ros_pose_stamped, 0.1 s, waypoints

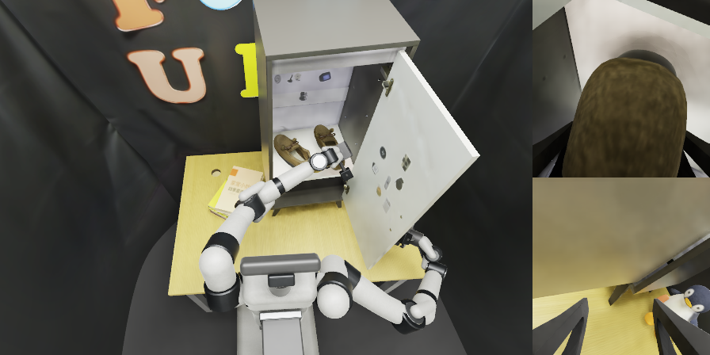R 272 -461 271, 61 75 -26, 69 -34 64, 53. L 547 -281 402, 56 -23 -79, -22 88 -41, 72. Camera -195 23 1364, 56 0 -83, -4 -100 -3
right_pose: {position: {x: 0.2722, y: -0.4609, z: 0.2713}, orientation: {x: -0.550, y: -0.570, z: -0.608, w: 0.053}}
right_gripper: {position: 0.0526}
left_pose: {position: {x: 0.5472, y: -0.2806, z: 0.4025}, orientation: {x: -0.169, y: 0.932, z: -0.173, w: 0.271}}
left_gripper: {position: 0.0724}

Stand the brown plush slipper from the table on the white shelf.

right_pose: {position: {x: 0.2722, y: -0.4608, z: 0.2712}, orientation: {x: -0.551, y: -0.569, z: -0.608, w: 0.055}}
right_gripper: {position: 0.0539}
left_pose: {position: {x: 0.5605, y: -0.2807, z: 0.3915}, orientation: {x: -0.169, y: 0.932, z: -0.172, w: 0.271}}
left_gripper: {position: 0.0318}
